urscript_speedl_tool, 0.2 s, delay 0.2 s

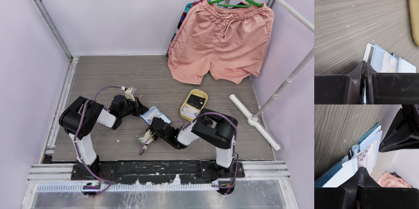R -31 930 440, -57 54 62, -37 -84 39, 0. L -77 926 507, 70 39 60, 69 -58 -42, 0. Camera 949, -1 87 50, 100 2 0

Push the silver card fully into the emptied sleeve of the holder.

speedl(in_tool([-0.012, -0.048, -0.044, 0.00, 0.00, 0.00]), a=5) # right
rq_move(255) # right
speedl(in_tool([0.063, 0.048, -0.021, 0.03, 0.06, -0.03]), a=5) # left
rq_move(255) # left
